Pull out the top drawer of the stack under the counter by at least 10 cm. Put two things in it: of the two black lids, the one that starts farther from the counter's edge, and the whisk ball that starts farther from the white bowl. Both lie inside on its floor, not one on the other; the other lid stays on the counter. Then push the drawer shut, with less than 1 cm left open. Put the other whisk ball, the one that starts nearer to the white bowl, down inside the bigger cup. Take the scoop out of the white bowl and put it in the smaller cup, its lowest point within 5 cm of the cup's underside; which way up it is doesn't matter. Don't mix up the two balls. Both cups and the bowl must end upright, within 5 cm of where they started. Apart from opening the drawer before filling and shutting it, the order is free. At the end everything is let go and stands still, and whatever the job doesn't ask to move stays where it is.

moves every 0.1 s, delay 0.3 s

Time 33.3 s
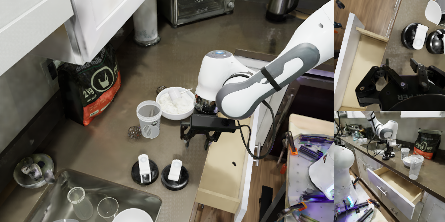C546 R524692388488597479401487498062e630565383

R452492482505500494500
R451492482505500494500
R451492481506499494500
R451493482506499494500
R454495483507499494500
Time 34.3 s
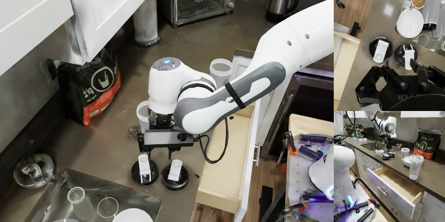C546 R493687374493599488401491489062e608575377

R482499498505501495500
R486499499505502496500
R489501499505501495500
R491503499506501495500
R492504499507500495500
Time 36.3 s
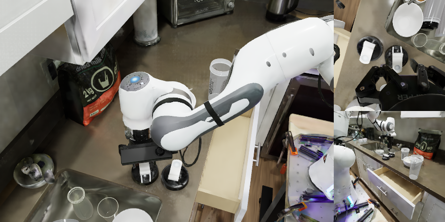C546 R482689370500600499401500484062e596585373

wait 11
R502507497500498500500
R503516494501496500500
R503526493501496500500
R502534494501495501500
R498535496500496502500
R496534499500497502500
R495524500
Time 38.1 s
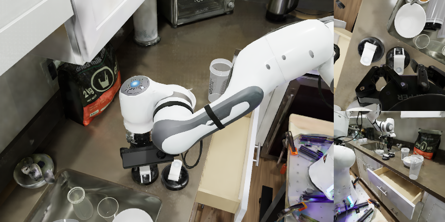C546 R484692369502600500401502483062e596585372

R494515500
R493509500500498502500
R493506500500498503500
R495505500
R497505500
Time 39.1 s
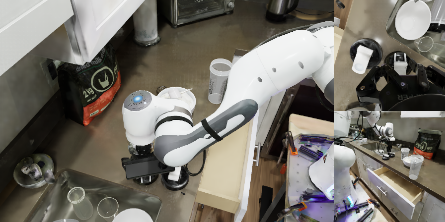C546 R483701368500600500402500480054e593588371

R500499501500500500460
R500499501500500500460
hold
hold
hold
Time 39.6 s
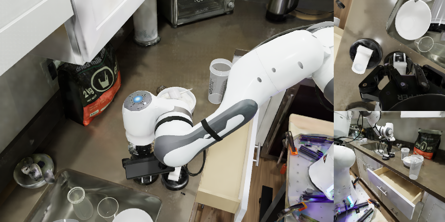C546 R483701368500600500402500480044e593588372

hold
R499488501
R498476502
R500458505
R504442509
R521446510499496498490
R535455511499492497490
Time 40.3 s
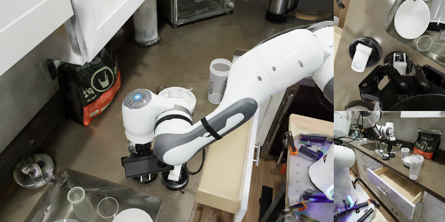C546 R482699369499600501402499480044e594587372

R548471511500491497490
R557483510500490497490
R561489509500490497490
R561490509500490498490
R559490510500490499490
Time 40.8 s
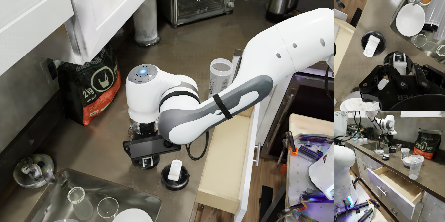C546 R486684373498600500404498473044e602580375

R559490510499489500490
R558491510499489501490
R558492510499489501490
R558493510499489501490
R557494510499488501490
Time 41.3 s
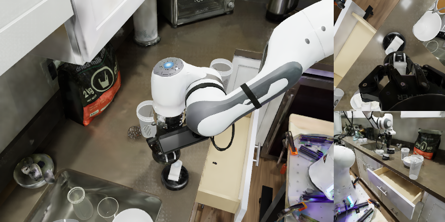C546 R504682377501600501408501460044e615571377

R557495510499488501490
R556496511499487502490
R556498511499487502490
R555499511499487502490
R555502510499486501490
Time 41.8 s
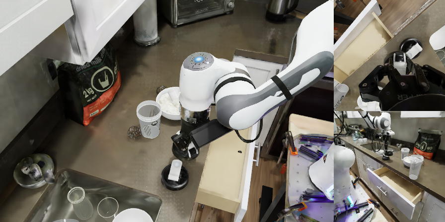C546 R522681380502600501415502447044e630565380

R554503510499486501490
R553506510498487502490
R552508510498488502490
R550512510498489502490
R549514509498488502490
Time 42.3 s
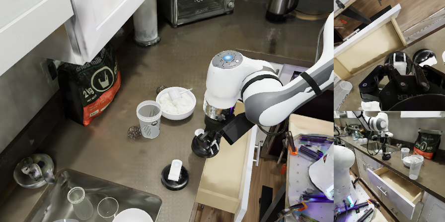C546 R540682384502600502426502432044e645562383

R544520508498487502490
R541525507498486502490
R532532505498485502490
R524537504499485502490
R515541502499489502490
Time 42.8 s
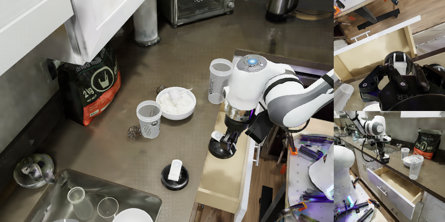C546 R556689388502600501438502421044e657562386

R508544501499493501490
R502548501499497500490
R499551501
R498552501
R498553500
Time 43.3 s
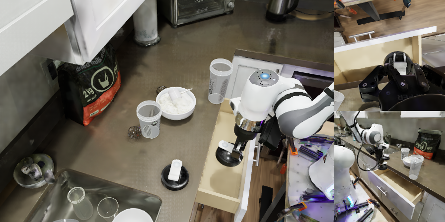C546 R564702389499600501451500413044e655562386

R498553501
R497553502
R497552503
R496549504
R494540503
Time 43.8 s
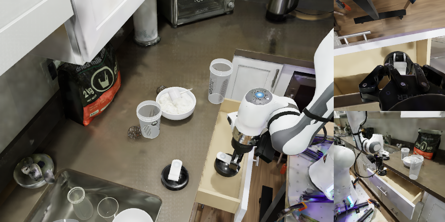C546 R564719389499600500453499412044e635564383

R493534504
R493528505
R494524506
R495520506
R495516505
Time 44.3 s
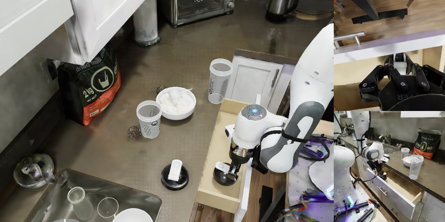C546 R565734388500600500453500412044e617570379

R495513505
R495512504
R496512504
R496513504
R497512505
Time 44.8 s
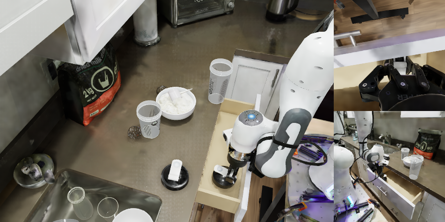C546 R565740388500600500453500412044e609574380

R496509505
R496507505
R496504505
R496503504
R497502504
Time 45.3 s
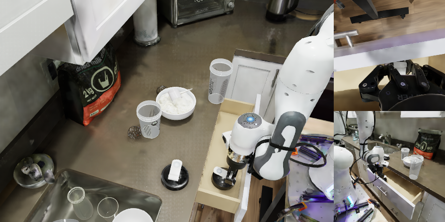C546 R564743388500600500453500412044e606576381

R497502504
R498502504
R498502503
R499501502
hold
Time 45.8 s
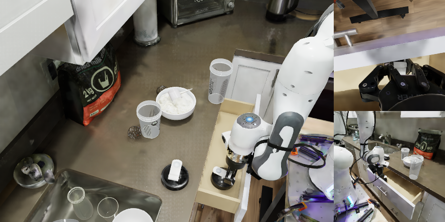C546 R564743389500600500452500412044e605577381

hold
hold
R501499500500500500515
R501499500500500500515
R501499500500500500515
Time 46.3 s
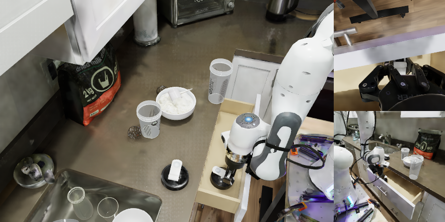C546 R563744389500600500451500413044e604577381

R501499500500500500508
R501487500
R501476500
R499453500
R500434496
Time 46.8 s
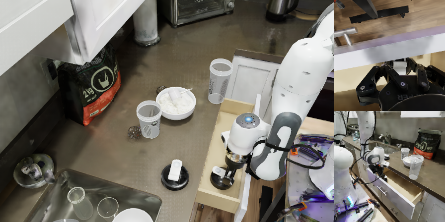C546 R563744389500600500451500413058e605577381

R493420494500496497500
R487415492500493496500
R479418496501491494514
R470423502502489494514
R462430506504489493511
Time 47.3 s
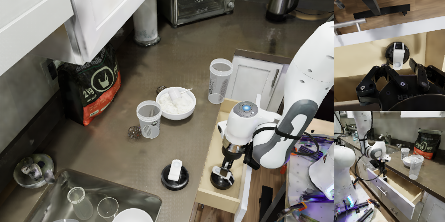C546 R558729392500600503455502411058e618570379

R457436509505488492500
R454443509506486492500
R452449508507485492500
R454459507507486492500
R457469506508487491500
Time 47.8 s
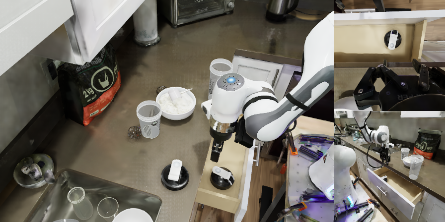C546 R544702393504600504469505405073e634564383

R458478504508488491500
R457483503508488491500
R455487501508488491500
R454490500508488491500
R453494498508488491500
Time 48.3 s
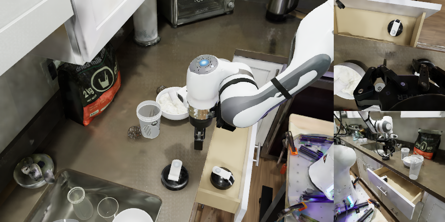C546 R528687394507599510485511402073e629565381

R452498496508488491500
R452503494507488492500
R452507492507488492500
R453511492507489492500
R453514492507489492500
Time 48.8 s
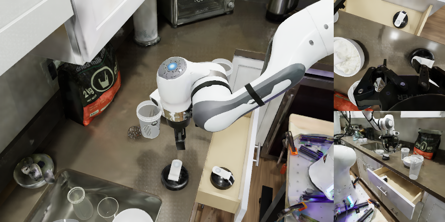C546 R511683393511598517502517401073e615571376

R452515496507490492500
R452515499507489492500
R451513507507489493500
R451512513507489493500
R453509521507488493500
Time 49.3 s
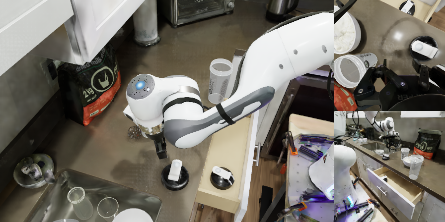C546 R495688389513596524518522404073e600582371

R455507528508488493500
R459505534508488493500
R464503536508489493500
R474501528507492495500
R479499525506494496500
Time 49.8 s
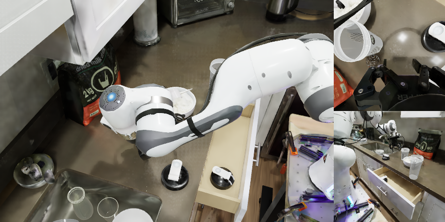C546 R480692393515594531535524409073e586597370

R484497522506495496500
R487495521505496496500
R489495519505496497500
R492496516505497497500
R494496514505498497500
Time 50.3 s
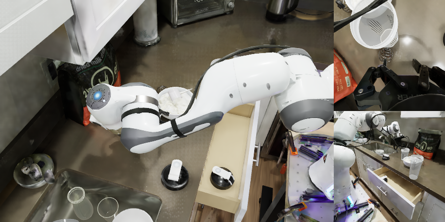C546 R471694403515592536545526415073e579608373

R496496512504499498500
R496496511504499498500
R497496512504499498500
R497495512504499498500
R498496510504499498500
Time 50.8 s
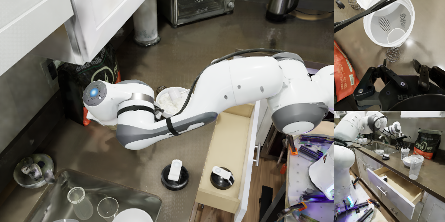C546 R468694408515591538549526417073e577613375

R499496507504500498500
R500496504504500498500
R501496502504501498500
R501496502504501498500
R501496502504501498500
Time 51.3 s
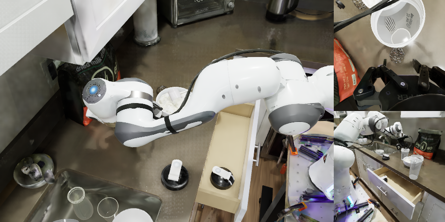C546 R467694411514591539551527418073e576615377

R500497502503501499500
R499498501
hold
hold
hold
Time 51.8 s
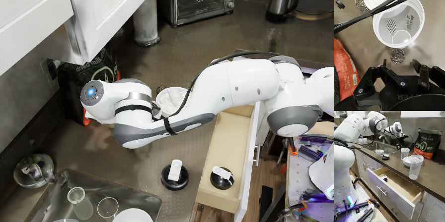C546 R467693411516590541552528419073e575617377

hold
hold
hold
R503509503
R505517506
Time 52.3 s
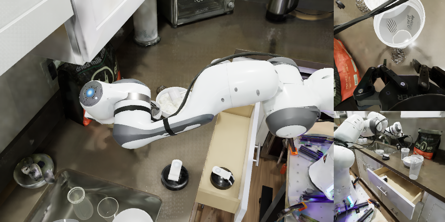C546 R467693412516589542551528419073e575618377

R506526510
R506532512
R504531512
R504528511
R502518507
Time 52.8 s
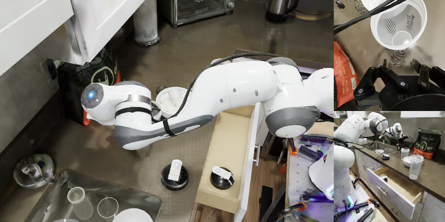C546 R469697413518589542551528418073e575618377

R501510504
R499504501
R499502500
hold
hold
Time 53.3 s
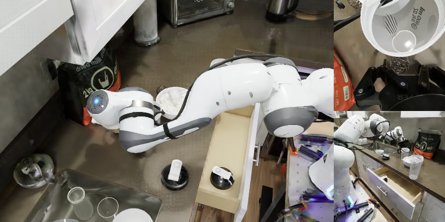C546 R470705417518589542551528418073e575619378

R501501500500500502460
R503499500500500501460
R504497499500500500460
R503496499500500500460
R502497498500500500460
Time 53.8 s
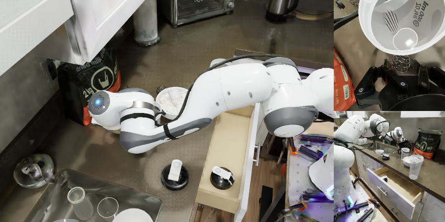C546 R469706417516589542551529419064e575618378

R501499498500500500460
R500500499500500500460
hold
hold
R499501501
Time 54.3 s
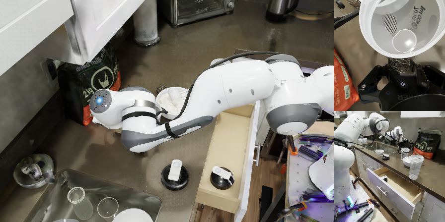C546 R470705416516590541551529419051e576616378

R499501501
R496491495
R493481489
R497476476499503501490
R503473465498505501490
R514476458497508501490
R523479455495510501490
R534483457494511501490
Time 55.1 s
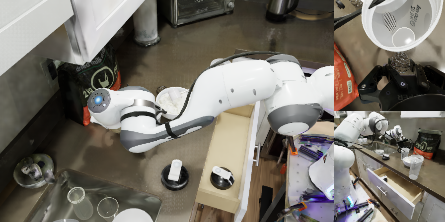C546 R468701413514590542550530419050e576615376

R542484461493512501490
R549485468493512502490
R552485472492512503490
R555487479492511503490
R558487483492511503490
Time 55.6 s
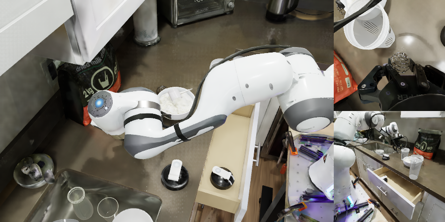C546 R474694399515591538539530413050e581605372

R559488489493510504490
R560489493493510504490
R560490497493509504490
R559490501493509504490
R558491505494509504490
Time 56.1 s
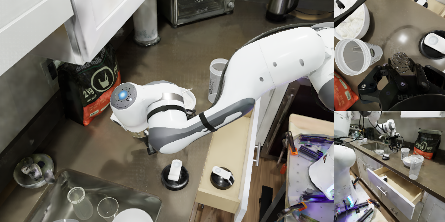C546 R490690393515594531527526407050e594588371

R556491507494510505490
R555493508494510505490
R553495510494510505490
R552498511494510505490
R550500513494510506490
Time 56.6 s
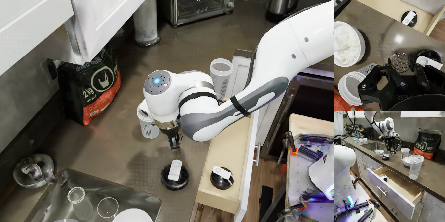C546 R510688395515596524515521403050e609574375

R548502515494510506490
R547503517495510506490
R545505520495509506490
R543506521495509506490
R541508523496509505490
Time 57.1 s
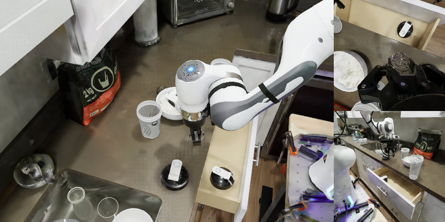C546 R528690400512598516503516401050e624567381

R540510524496509505490
R537512525496509505490
R536513525497509505490
R534514527497509505490
R532515527497508505490
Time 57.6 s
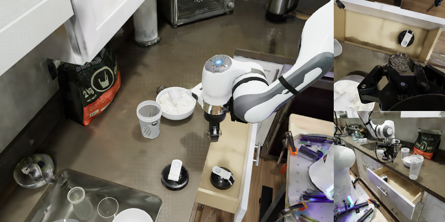C546 R545696407509599510491510401050e636564385

R531517528497508505490
R530518530497508505490
R529519531497507505490
R527520532497506505490
R523524529497506505490
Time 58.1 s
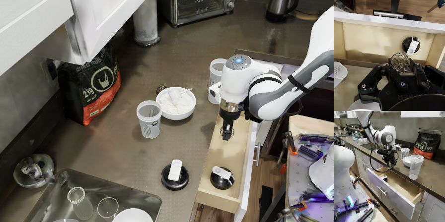C546 R559704415506600505479506402050e642563389

R519530527497505504490
R511538522498503503490
R504545519
R498550518
R495553517503499498490
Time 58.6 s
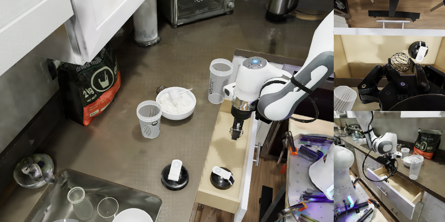C546 R570714421500600499470500405050e641563391

R492554516503498498490
R491551517503498498490
R490542517502498498490
R489536516
R487530514
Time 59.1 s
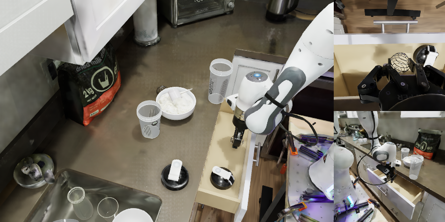C546 R573730422499600499468498405050e622568389

R487526513e472522522
R487523512e477520522
R489519511
R489517511
R489515510
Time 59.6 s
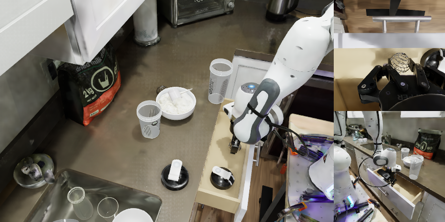C546 R573741423501600500469501405050e608576392

R489515509
R489516509
R489516509
R490513509
R490511509
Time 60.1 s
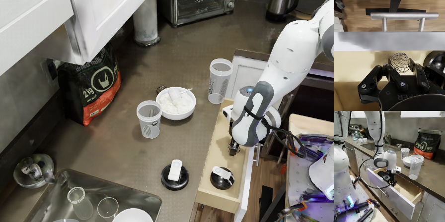C546 R573745424501600500469501405050e605579396

R490508509
R489506509
R489506509
R490505509
R492506507
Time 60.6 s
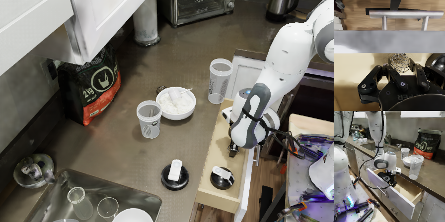C546 R573747424501600500469501405050e603581398

R495505505
R497503502
hold
R500499498
R501499498
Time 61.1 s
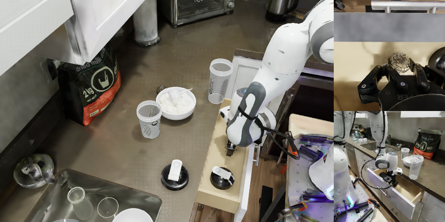C546 R570748426500600500470500405050e602582399

R502499498
R502499498
R502499498
R502499498
R502499498
R502499498
R502499498
R502499498
R502499498
R502499498
R502499498
R502499498500500500514
R501499498500500500514
R501499499500500500514
R499498500500500500508
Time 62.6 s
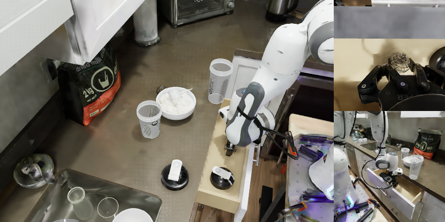C546 R570748426500600500470500405050e601582399

R497486502
R496474502
R496452502
R497433500
R504420495498501498500
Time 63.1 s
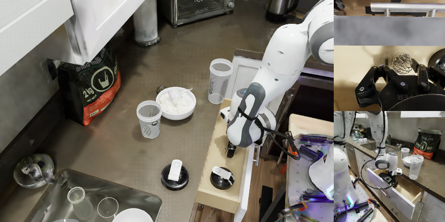C546 R571748426501600500470500405065e603581398

R511414488495502496500
R525426482492503494500
R534440481491503494500
R541460481492503495500
R543475483494503495500
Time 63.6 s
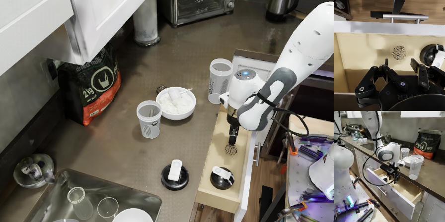C546 R571727427506600499472501404065e621569389

R544486486496503495500
R545492489497502495500
R545495491498502495500
R544496492498502495500
R542502492498503495500
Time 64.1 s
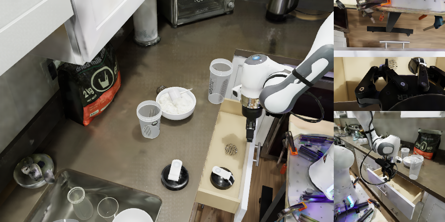C546 R587715420515598488471492405065e648563393

R539508493498503496500
R530520497501502499500
R523531501504502501500
R512540506506501504500
R507547510507500504500
